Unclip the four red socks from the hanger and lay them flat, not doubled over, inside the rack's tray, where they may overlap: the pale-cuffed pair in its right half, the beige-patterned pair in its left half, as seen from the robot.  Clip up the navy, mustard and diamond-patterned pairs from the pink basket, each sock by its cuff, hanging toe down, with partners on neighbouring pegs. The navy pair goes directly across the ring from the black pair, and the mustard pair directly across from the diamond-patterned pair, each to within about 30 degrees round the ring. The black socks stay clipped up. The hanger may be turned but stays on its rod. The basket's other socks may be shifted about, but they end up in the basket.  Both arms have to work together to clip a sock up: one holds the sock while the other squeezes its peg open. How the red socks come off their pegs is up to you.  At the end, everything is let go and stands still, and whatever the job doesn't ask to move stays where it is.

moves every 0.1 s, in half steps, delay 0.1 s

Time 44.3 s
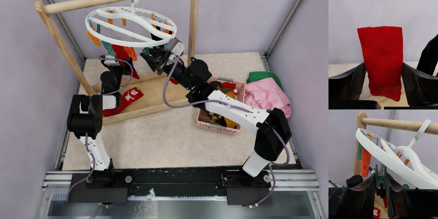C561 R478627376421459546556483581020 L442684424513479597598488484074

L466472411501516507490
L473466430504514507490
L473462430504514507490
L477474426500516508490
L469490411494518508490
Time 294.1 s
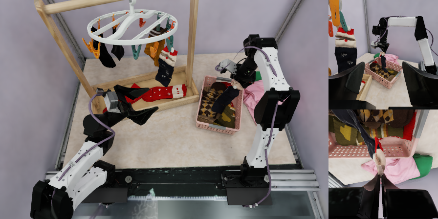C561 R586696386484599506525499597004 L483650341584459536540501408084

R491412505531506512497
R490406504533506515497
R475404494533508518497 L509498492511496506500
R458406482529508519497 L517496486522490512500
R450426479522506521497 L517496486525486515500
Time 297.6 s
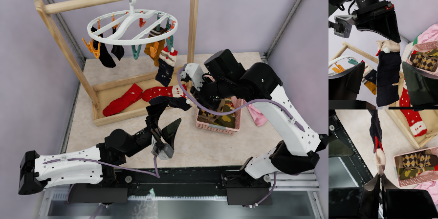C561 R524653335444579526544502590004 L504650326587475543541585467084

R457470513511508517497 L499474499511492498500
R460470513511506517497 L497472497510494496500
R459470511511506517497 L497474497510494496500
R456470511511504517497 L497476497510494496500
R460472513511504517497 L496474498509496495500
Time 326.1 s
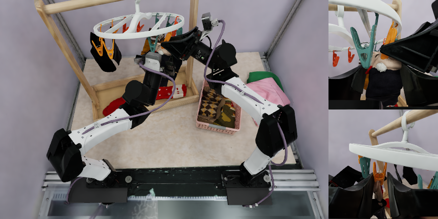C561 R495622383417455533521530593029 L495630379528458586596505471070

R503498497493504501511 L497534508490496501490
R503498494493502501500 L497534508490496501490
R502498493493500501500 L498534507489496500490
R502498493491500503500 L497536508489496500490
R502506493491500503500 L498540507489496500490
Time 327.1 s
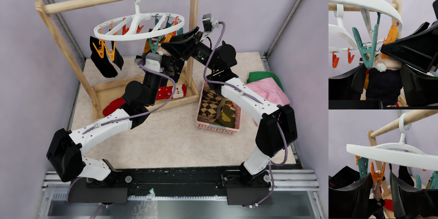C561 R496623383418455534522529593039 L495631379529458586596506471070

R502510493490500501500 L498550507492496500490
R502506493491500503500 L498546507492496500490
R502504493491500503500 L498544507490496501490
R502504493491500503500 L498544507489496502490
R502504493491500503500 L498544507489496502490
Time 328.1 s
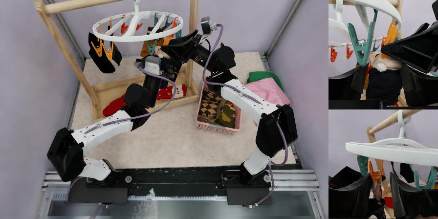C561 R495627383417457535523532592039 L495634379527458587596503472070

R506482495 L501520507493498504490
R507482496500502506500 L501518504496498504490
R509482497501502507500 L501516504496498504490
R508482500503504506500 L501516504497498506490
R510482502503504506500 L503512503497500506490
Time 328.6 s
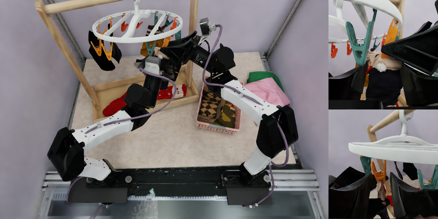C561 R494627382416458535521534592039 L494636380526459588596502472070

R510482505504504504500 L503510503
R510482505504504504500 L503510500
R508484503504504504500 L503508500
R510484502504504504500 L501510501
R508484503504504504500 L503508500
R510484502504504504500 L503508500
R508484503504504504500 L503508500
R508484503504504504500 L503506500
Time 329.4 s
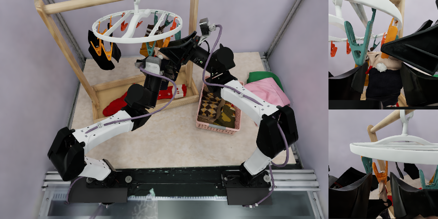C561 R494627382416458534521533592040 L494636380526460588596503473070

R508486503 L501504501
R507490504
R507492504
R504496504
R503498503
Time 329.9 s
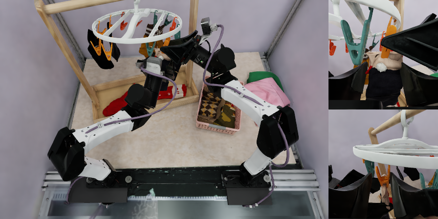C561 R495625381417456534521532592040 L495637380527461588596504472070

hold
hold
hold
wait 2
R499498499499498499506 L497498500500498500514
R499496499499498499506 L497498500500498500513
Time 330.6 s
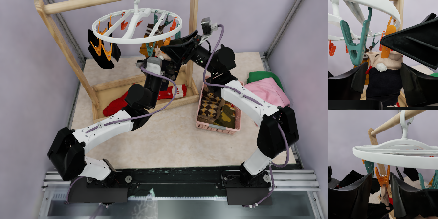C561 R495625382417456535522532592041 L495637380527461588596504472071

R499496499 L497498500500498500512
R497496497
R497496497 L491514476
R497496497 L485532451
R499496499 L485530451
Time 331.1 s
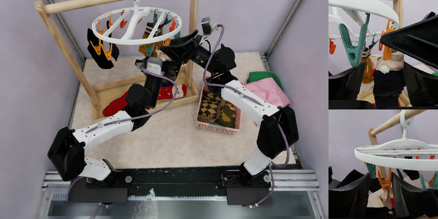C561 R495625382417456535522532592045 L495639380528463588596506472083

L478512441504506493500
L474492437507514488500
R515502513501494499500 L470494430506528486500
R530502529501488499500 L478488427506542486500
R542502542501482499500 L490488430506552486500
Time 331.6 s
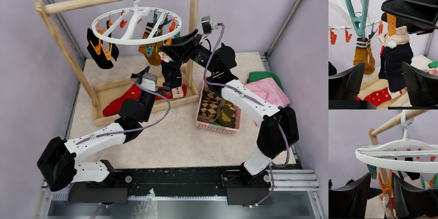C561 R496623382417456534520533592045 L490646369535464587594508466083

R542512554500480500500 L496502435502556490500
R527526552499478499500 L504518436497560494500
R518530546496476498500 L511524432494564497500
R516526540497476497500 L511522430494566497500
R518520540499478499500 L511522427493568498500
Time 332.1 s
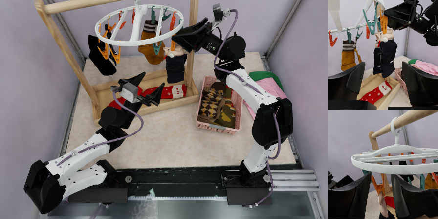C561 R505622392414455526511533594045 L485646357558459570579505439083

R512518527500484500500 L511524427493568498500
R504520516500490500500 L511524424493568498500
R521532499497492494506 L510524420493568498500
R546540490498492489506 L507516417496568496500
R564550487496494484506 L507500431500554494500
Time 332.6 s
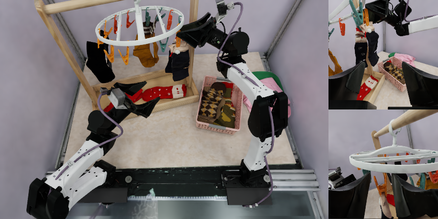C561 R508622394413456520505532595048 L483651349576462552557503418083

R577558480494496481500 L507490446502538493500
R563558468489506477506 L510486464500524494500
R548560461484516471505 L506490478499512496500
R535564462478524468510 L502494490499506496500
R532572470474530464507 L499494496497502494500
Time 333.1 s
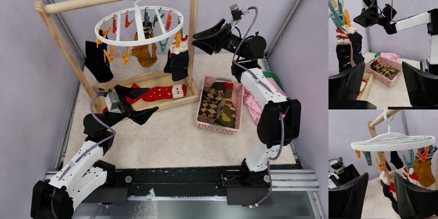C561 R522628390409467526513536592057 L483651341585461536540503408083

R534592487469534464510 L499494499
R538616506462540462506
R542632516456544462510
R545636516455546460507 L498500504
R546632509456546459510 L498502504
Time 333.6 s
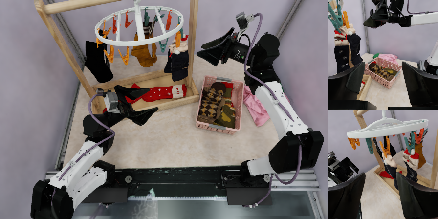C561 R528632381411486543535541584070 L483650340585459535538502408083

R548628502459544459507 L498502504
R550626497460544458510 L498500504
R551624493460542458507 L498500504
R548622490460542458507 L500498503
R546618485460540458500
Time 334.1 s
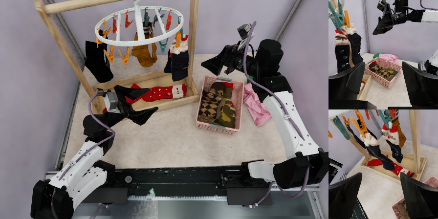C561 R538646377427516566565545561085 L483650341584459536539501408083

R546612482463538458500
R550606480465538456500
R553598481466538458500
R553594481467538456500
R553586478469538458500
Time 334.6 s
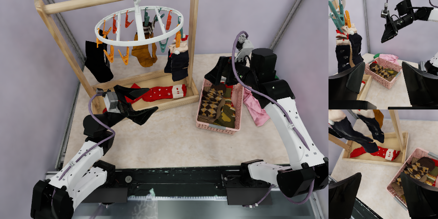C561 R545660371448544574585539536086 L483650341584459536540501408083

R553580478470538457500
R556574478472540458500
R557570476473540459500
R554566479473540462500
R550560483476536465500
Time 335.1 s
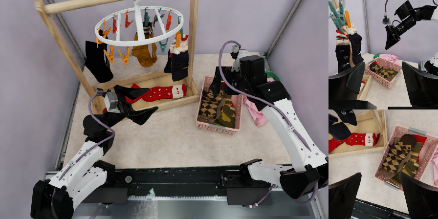C561 R553671365476564572597522513086 L483650341584459536540501408083

R543554487478532471500
R531542495484524477500
R526538495485520481500
R520534498486518483500
R517534498488516484500
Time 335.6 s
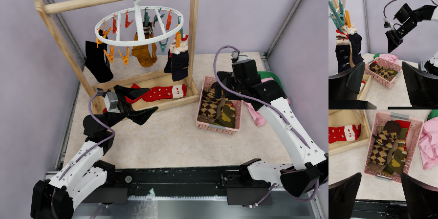C561 R559676362493572569599511498086 L483650341584459536540500408083

R516534499488514484500
R516534499488514484500
R516534499488514484500
R513532499489512485500
R510526502492508488500
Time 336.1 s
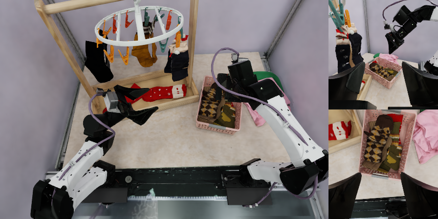C561 R561678360501576565600505492086 L483650341584459536540500408083

R507520504493506490500
R505520506495504491500
R503518506495504491500
R501518507496502493500
R500516506496502493500
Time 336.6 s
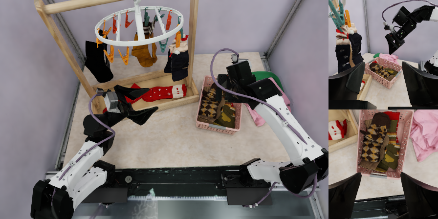C561 R562680360505577564599502489086 L483650341584459536540500408083

R501510504
R501506501
hold
hold
hold
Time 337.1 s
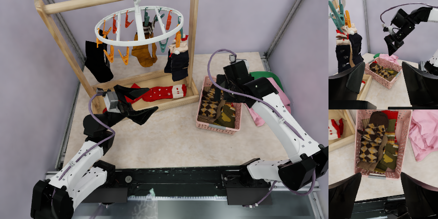C561 R562681361508577563599500488086 L483650341584459536540501408083

hold
R497512508497484491491
R494522520495470483491
R492530529494458476484
R489538538491450473490
R489542538490444471483
